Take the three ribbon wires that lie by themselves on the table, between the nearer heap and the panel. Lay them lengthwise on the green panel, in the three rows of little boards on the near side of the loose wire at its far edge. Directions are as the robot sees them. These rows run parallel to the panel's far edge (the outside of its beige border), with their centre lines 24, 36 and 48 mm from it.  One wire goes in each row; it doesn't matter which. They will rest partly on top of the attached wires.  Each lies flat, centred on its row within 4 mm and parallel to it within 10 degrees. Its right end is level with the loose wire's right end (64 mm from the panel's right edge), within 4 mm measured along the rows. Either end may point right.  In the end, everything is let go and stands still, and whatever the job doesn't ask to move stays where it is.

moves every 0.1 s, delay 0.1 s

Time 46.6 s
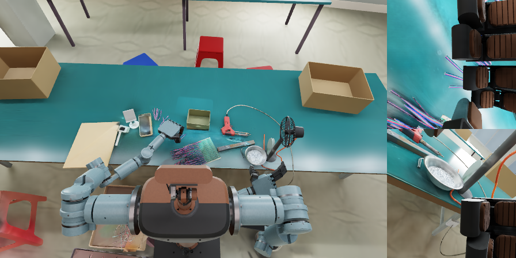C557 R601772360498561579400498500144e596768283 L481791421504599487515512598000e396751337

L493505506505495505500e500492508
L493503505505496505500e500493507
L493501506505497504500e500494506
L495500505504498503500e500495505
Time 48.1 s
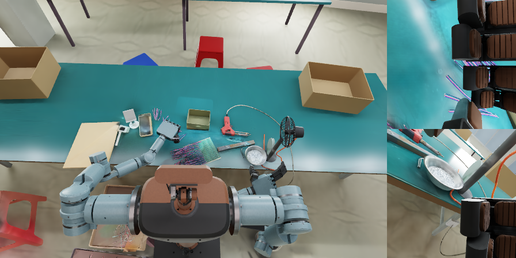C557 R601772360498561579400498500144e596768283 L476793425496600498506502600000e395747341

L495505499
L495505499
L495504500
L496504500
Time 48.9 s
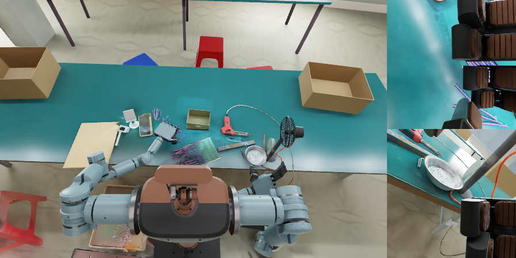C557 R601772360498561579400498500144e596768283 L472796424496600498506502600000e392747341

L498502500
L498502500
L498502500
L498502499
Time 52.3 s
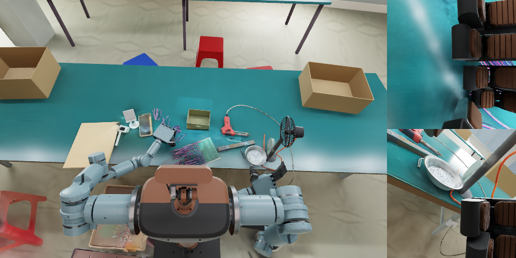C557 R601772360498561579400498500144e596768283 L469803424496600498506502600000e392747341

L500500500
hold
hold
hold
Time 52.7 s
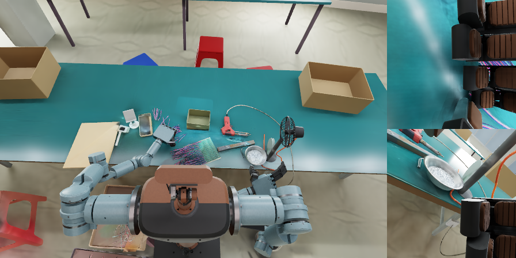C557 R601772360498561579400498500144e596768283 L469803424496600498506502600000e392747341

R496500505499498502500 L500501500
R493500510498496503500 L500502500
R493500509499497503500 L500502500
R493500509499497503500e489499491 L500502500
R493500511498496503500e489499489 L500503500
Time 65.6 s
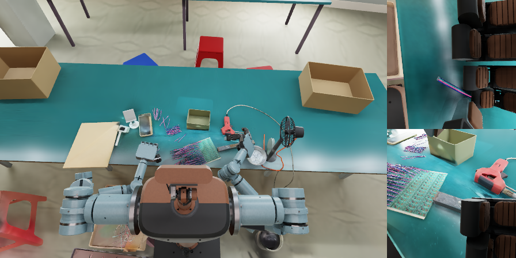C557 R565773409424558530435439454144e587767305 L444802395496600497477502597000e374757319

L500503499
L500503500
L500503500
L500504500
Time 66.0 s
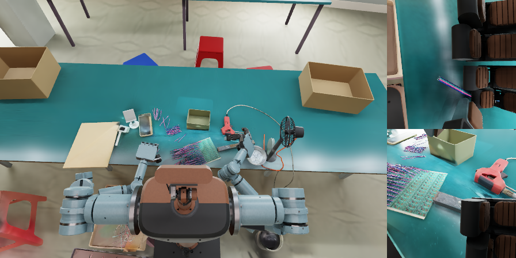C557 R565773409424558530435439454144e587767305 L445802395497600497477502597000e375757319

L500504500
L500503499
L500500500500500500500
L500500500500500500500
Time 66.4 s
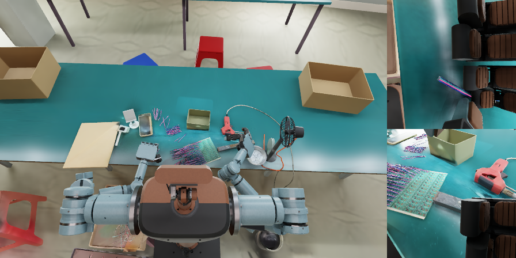C557 R565773409424558530435439454144e587767305 L445802395497600498476502597000e375757319

L501500498
L500497499
hold
hold
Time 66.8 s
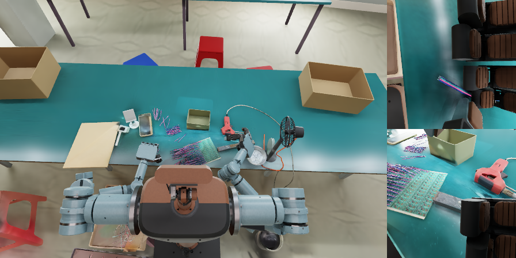C557 R565773409424558530435439454144e587767305 L445802395496600497477502597000e375757318

hold
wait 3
L496501496
L493501492
L491500490
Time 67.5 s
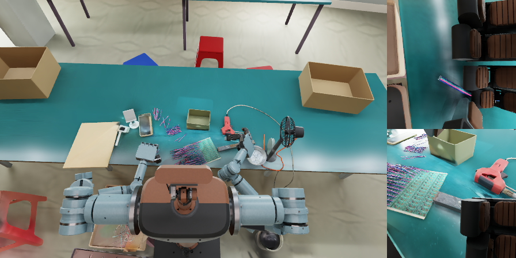C557 R565773409424558530435439454144e587767305 L443803393497600497477502597000e373757318

L491500490
L492501491
L492501491
L495500494
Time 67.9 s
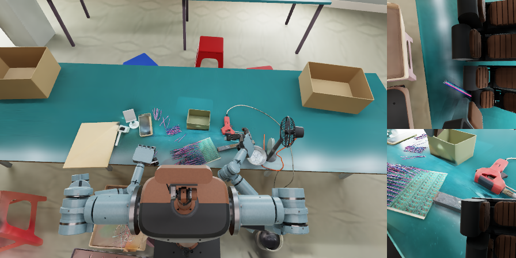C557 R565773409424558530435439454144e587767305 L440803389497600497477502597000e370756316

L495500495
L494500494
L495500494
L495500494
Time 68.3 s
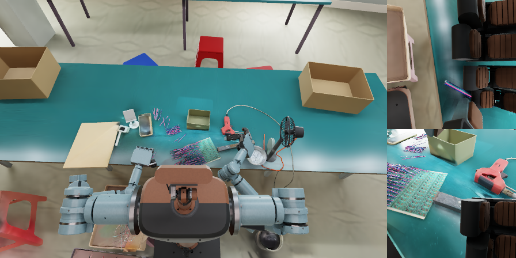C557 R565773409424558530435439454144e587767305 L438803386496600497477502597000e367755314

L495501494
L495501495
L496500496
L497500496
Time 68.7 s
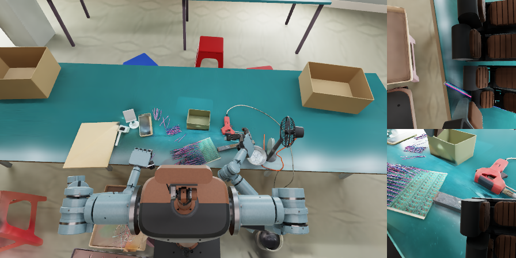C557 R565773409424558530435439454144e587767305 L436803384497600497477502597000e365755313

L497500496
L497500497
L497500497
L498500497
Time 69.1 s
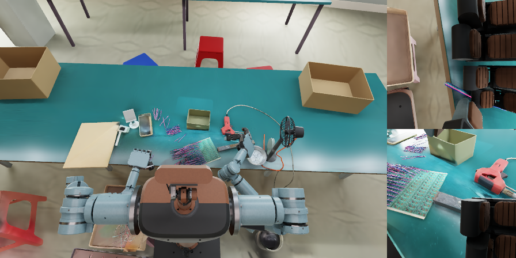C557 R565773409424558530435439454144e587767305 L435803383496600497477502597000e364754312

L498501497
L498500498
L498500498
L499500498
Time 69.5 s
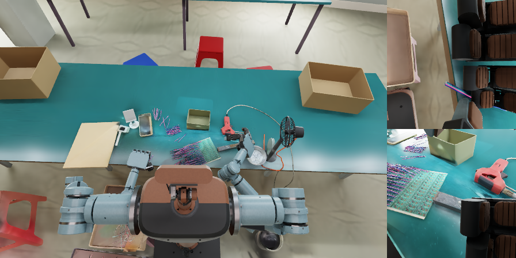C557 R565773409424558530435439454144e587767305 L434803382496600497477502597000e363754312

L499500499
L499500499
L498500498
L498501498
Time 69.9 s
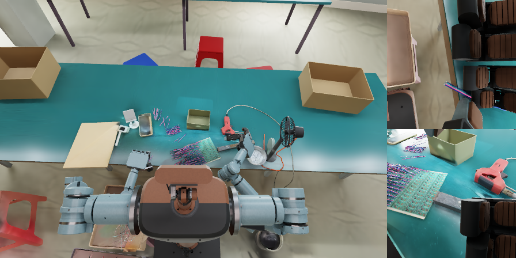C557 R565773409424558530435439454144e587767305 L433803381496600497477502597000e363754311

L498501498
L498500498
L499500498
L499500498
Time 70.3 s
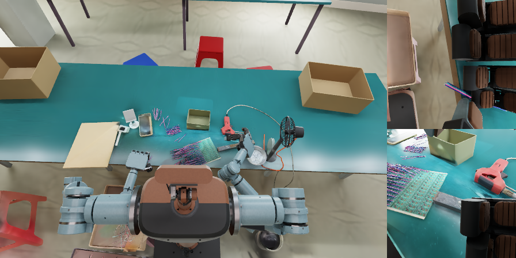C557 R565773409424558530435439454144e587767305 L433803380497600497477502597000e362754311

L498500498
hold
hold
hold
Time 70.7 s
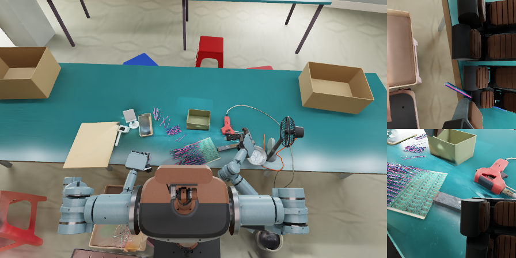C557 R565773409424558530435439454144e587767305 L432803380497600497477502597000e361753311

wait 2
L500501500
hold
L500500499
L499501499
L498501499
L498500498
L499500498
L499501498
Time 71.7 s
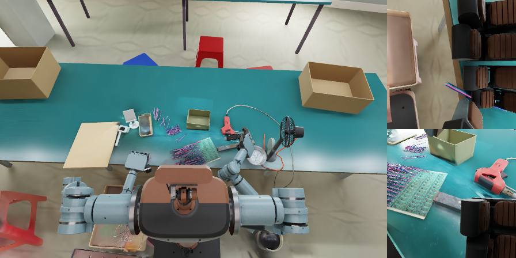C557 R565773409424558530435439454144e587767305 L432803379496600497477502597000e361753310

L498501498
L498500498
hold
hold
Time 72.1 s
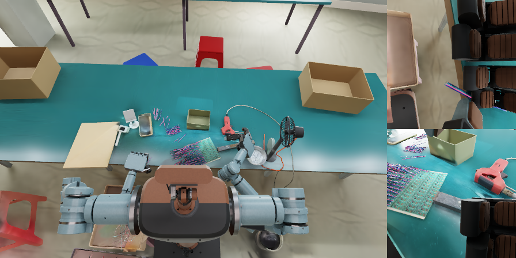C557 R565773409424558530435439454144e587767305 L431803378496600497477502597000e360753310

hold
hold
L500495500
L500489500
L500492500501499500500
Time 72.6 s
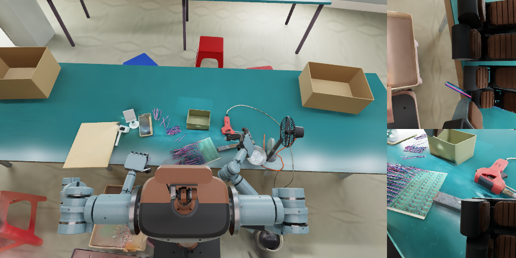C557 R565773409424558530435439454144e587767305 L431802378496600497477502597000e360753310

L500496500
L500498500502499501514
L500498500503498502506
L501498499504497503500
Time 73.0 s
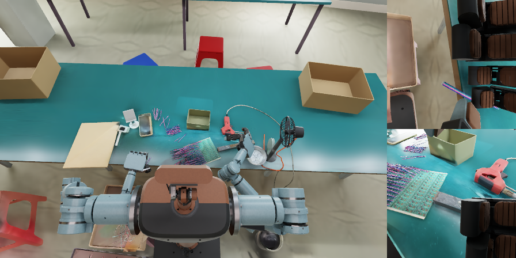C557 R565773409424558530435439454144e587767305 L431799378494600500475499597006e362754309

L501498499505497503500
L501498499505496503505
L501498499506496503505
L502499499507496504505
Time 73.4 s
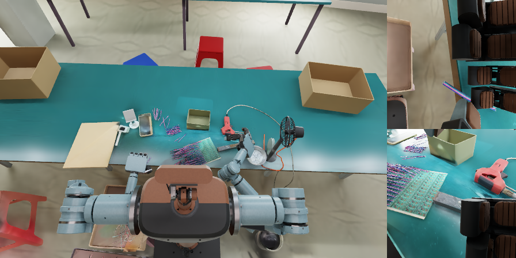C557 R565773409424558530435439454144e587767305 L431798378489599507470490595005e366757308

L501499499507494505500
L501499498508494504500
L501499498509494505500
L501499498509493506507
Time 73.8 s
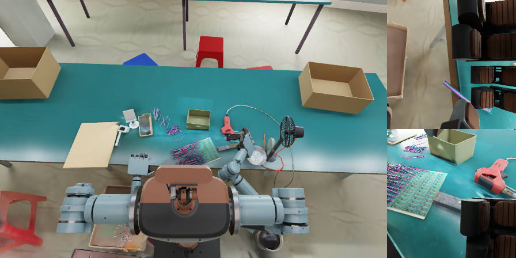C557 R565773409424558530435439454144e587767305 L431798377481597518463476590007e374761305

L502500498510493506507
L502498498511492507508
L502498497511491507506
L501500497512491508507
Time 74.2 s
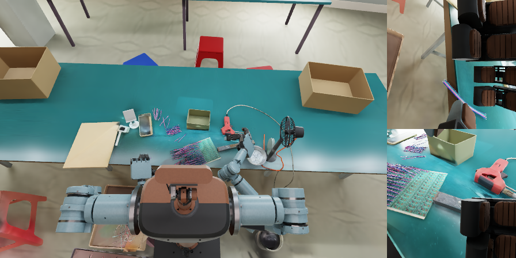C557 R565773409424558530435439454144e587767305 L431797376466589532455456578016e387766302

L502499497513491508505
L502500498507495505500
L502500499
hold
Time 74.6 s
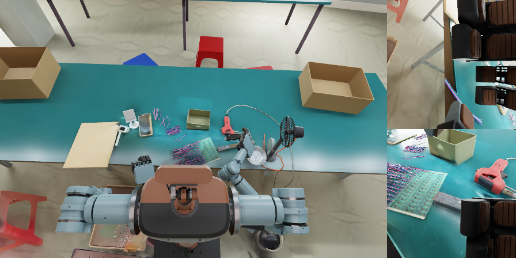C557 R565773409424558530435439454144e587767305 L431796376457582538453444568020e398767301

hold
L497503498
L495505496500502500500
L494505495
L496503497
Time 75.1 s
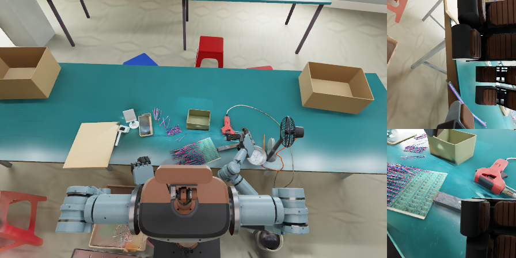C557 R565773409424558530435439454144e587767305 L430798374458582539455444569020e396767300

L497503498500501500500
L496505498
L495505498500501500500
L496504499
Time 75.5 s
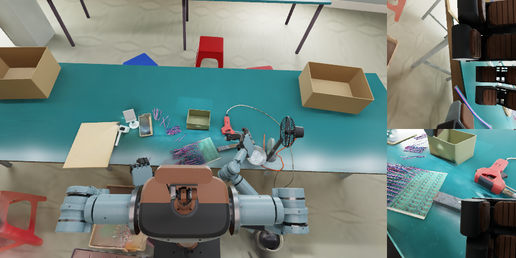C557 R565773409424558530435439454144e587767305 L428799374459582540455444570020e395767300

L496504499
L496503500
L497503500
L498503500500501500500
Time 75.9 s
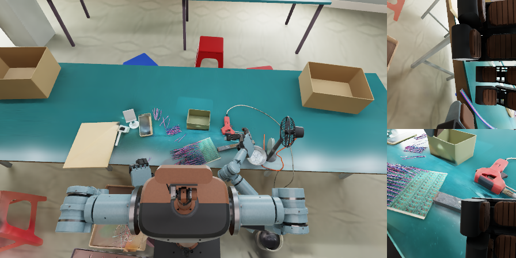C557 R565773409424558530435439454144e587767305 L427801373459582540456444570020e394767300

L498503500
L497502500
L498501500
L499502501
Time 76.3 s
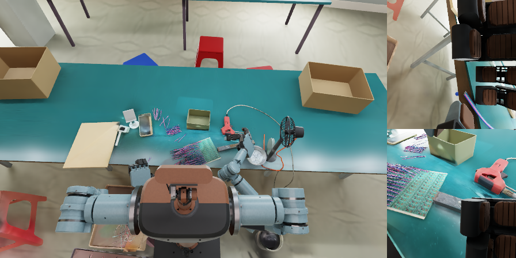C557 R565773409424558530435439454144e587767305 L426802373459582540456444570020e394767300

L499502501
L499501501
L499501501
L499502501
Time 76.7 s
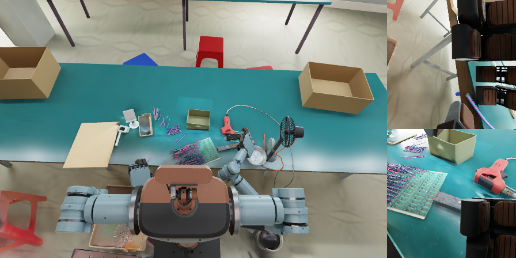C557 R565773409424558530435439454144e587767305 L426803373459582540457444570020e394767300

L499502502
L499501502
L499501501
L499502501
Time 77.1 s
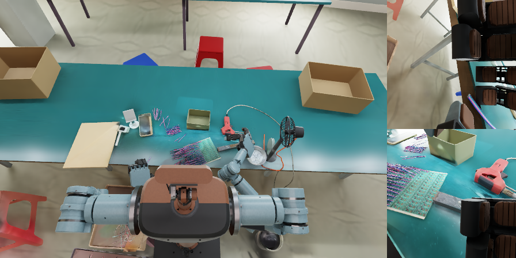C557 R565773409424558530435439454144e587767305 L425803374459582540457444570020e394767300

L499502501
L499502501
L499501501
hold
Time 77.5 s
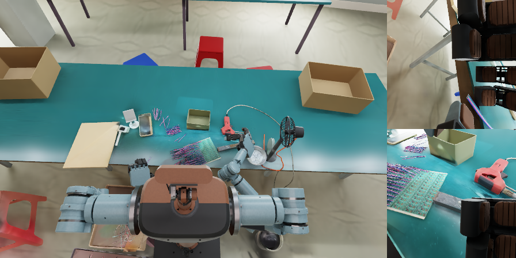C557 R565773409424558530435439454144e587767305 L425803375459582541456443570019e394767300

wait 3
L500500500
L500498500
L500498500500500500490
L500500500500500500490
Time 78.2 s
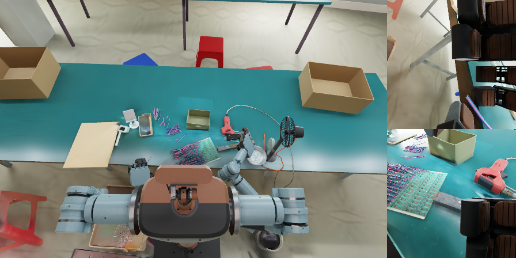C557 R565773409424558530435439454144e587767305 L425803375459582541456444570017e394767300

hold
hold
hold
hold
